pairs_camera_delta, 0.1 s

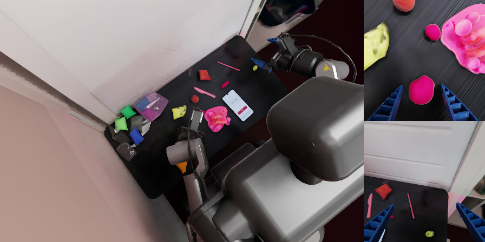R 315 -276 1112, -64 -41 65, 63 -76 15, 101. L 46 45 1233, 10 -24 96, 97 24 -4, 59. Camera 1243, 0 -16 -99

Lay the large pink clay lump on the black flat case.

L: position x=+0 y=+1 z=+5 rotation rx=+0.0 ry=+0.1 rz=+0.0 grip=-1
